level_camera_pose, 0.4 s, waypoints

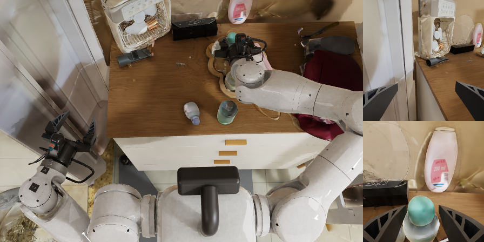R 183 987 592, -6 48 87, 100 -1 8, 45. L -304 966 306, 26 26 93, 97 -2 -26, 90. Camera 1083, 1 96 30, 100 -1 0
R546747398494548587600499508045 L424742327526526593597498474090

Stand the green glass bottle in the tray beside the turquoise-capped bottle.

R546744396492550586599497511048
